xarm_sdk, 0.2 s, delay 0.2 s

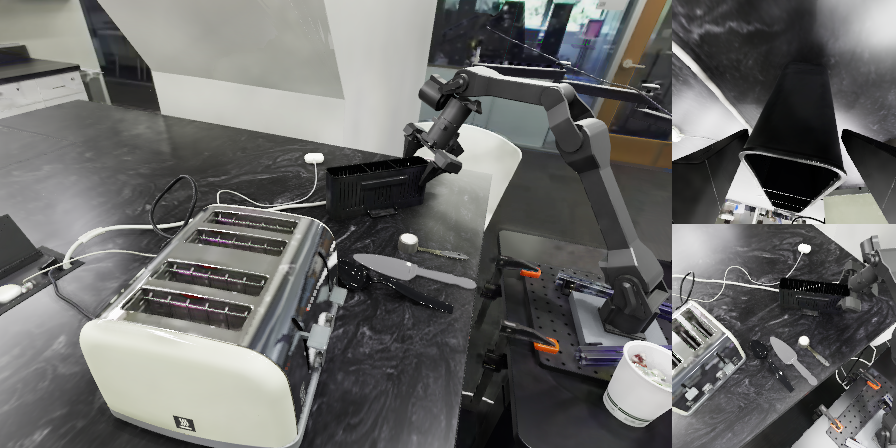R 450 -223 84, 41 19 -89, -65 75 -14, 85. Camera 361 618 468, 27 -79 -55, -94 -34 3
arm.set_servo_cartesian([449.8, -222.8, 84.3, -170.9, 25.6, -135.0])
arm.set_gripper_position(843)

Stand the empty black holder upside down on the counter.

arm.set_servo_cartesian([450.7, -223.0, 81.2, -171.3, 25.5, -135.1])
arm.set_gripper_position(847)
